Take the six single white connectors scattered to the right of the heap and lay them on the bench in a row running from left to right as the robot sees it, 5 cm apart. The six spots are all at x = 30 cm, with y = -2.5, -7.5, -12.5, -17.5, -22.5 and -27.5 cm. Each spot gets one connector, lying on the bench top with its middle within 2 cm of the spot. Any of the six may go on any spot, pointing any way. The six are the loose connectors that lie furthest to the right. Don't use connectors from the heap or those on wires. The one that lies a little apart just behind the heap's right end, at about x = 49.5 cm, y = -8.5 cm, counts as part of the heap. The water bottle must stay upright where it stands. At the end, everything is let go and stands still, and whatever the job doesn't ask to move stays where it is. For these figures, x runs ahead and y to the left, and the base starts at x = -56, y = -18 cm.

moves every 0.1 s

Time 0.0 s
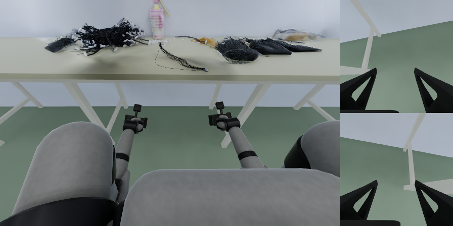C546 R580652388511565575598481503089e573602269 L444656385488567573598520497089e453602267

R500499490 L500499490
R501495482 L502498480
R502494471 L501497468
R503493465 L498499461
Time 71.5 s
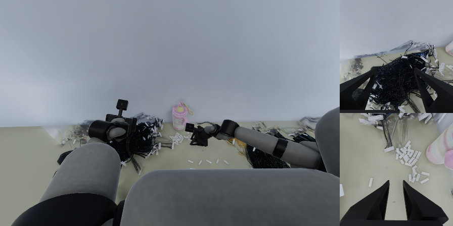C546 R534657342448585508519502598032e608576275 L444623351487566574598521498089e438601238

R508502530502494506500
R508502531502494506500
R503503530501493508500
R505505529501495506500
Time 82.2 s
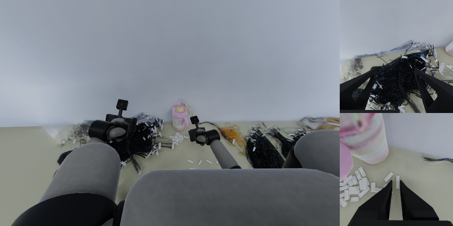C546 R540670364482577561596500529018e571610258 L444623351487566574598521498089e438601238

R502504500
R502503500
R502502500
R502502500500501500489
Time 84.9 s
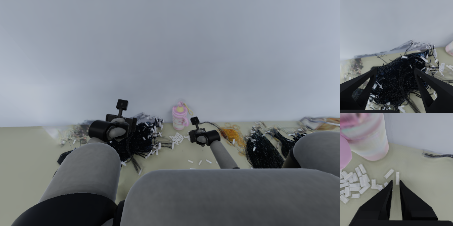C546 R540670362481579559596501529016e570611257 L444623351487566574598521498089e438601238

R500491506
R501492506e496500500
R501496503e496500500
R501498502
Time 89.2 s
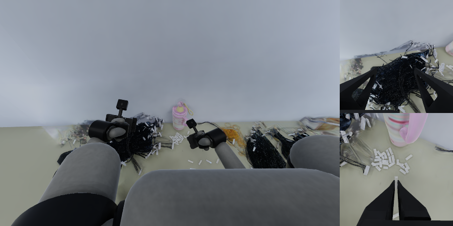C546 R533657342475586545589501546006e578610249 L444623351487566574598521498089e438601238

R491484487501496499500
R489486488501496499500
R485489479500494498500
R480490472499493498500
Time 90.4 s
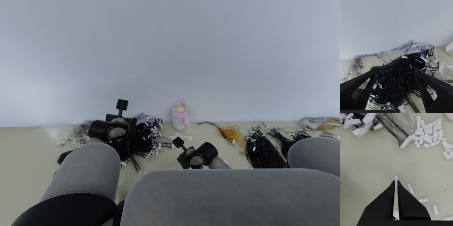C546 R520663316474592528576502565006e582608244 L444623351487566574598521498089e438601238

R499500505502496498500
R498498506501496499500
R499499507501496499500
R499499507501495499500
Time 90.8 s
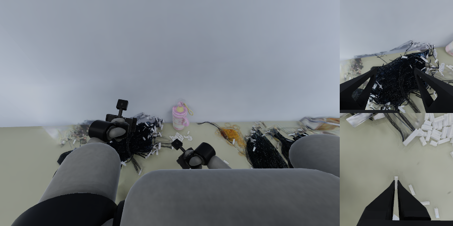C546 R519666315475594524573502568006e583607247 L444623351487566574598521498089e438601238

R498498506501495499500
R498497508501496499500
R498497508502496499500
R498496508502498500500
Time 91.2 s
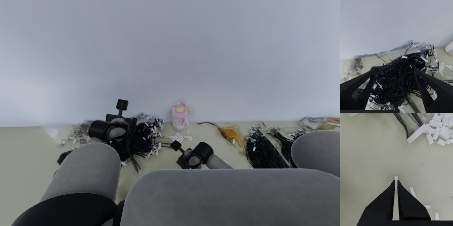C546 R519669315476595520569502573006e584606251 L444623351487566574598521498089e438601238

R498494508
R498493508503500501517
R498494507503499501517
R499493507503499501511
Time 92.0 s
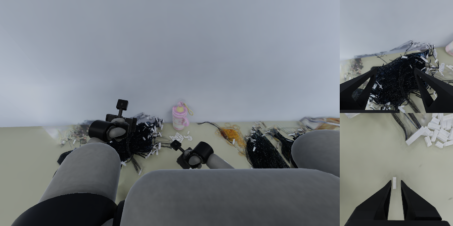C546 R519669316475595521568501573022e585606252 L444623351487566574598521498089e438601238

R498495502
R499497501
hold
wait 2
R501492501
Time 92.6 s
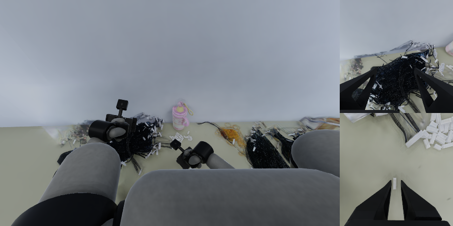C546 R519668316475594522568501573022e585605252 L444623351487566574598521498089e438601238

R501486500
R501474500500500500518
R503467499500500500518
R507460500501498501510
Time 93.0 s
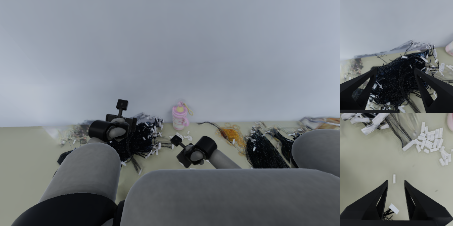C546 R520656317474594523567500574039e587604253 L444623351487566574598521498089e438601238

R513458500501497501500
R525462501501496501500
R531467500501496502500
R528482498500496500500
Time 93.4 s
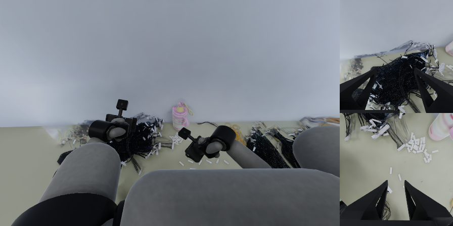C546 R527643317470593523564502577039e597598255 L444623351487566574598521498089e438601238

R520492500
R513495500500499500500
R510495500500499501500e519478506
R512496502
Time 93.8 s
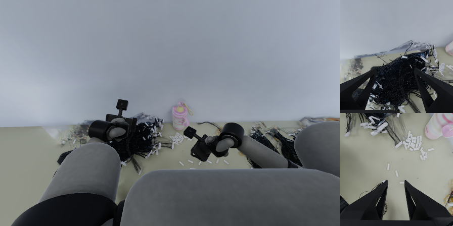C546 R533640317469592523562501579039e608588258 L444623351487566574598521498089e438601238

R509498502501499499500
R506498500501498500500
R506497499500497501500
R507498498
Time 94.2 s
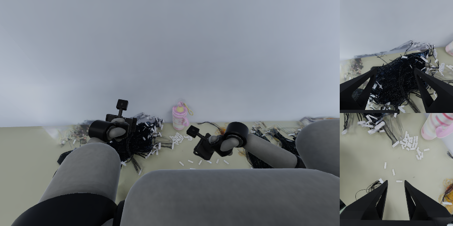C546 R536639319469592525560498580039e612582260 L444623351487566574598521498089e438601238

R504499497
R500500496
R498499497
R498499498
R498499498
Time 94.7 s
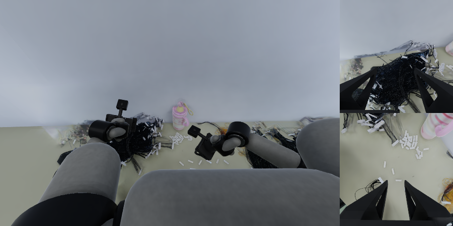C546 R537639318469592524560499580039e613580260 L444623351487566574598521498089e438601238

R499500497e502495501
R500500498
hold
hold
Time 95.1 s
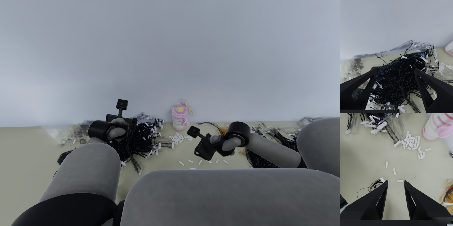C546 R536639317468592523559500581039e613579261 L444623351487566574598521498089e438601238

hold
hold
hold
hold
hold
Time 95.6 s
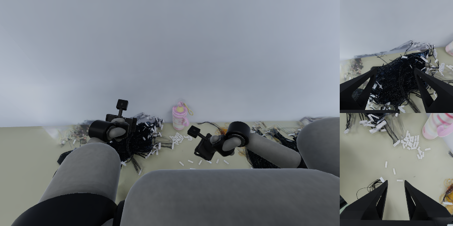C546 R537639318468592523559500581039e614579261 L444623351487566574598521498089e438601238

hold
hold
hold
hold
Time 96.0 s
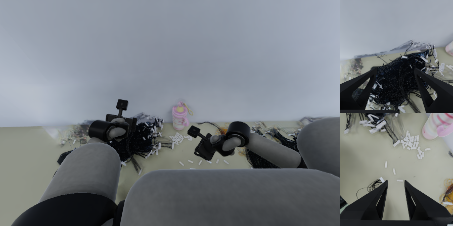C546 R537639318468592523559500581039e614579261 L444623351487566574598521498089e438601238

hold
hold
hold
hold
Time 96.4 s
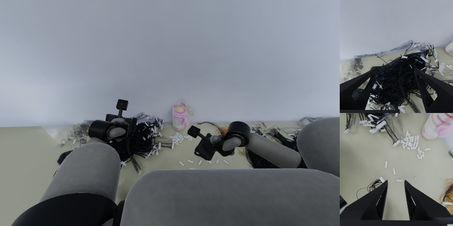C546 R537639318468592523559500581039e614579261 L444623351487566574598521498089e438601238

done
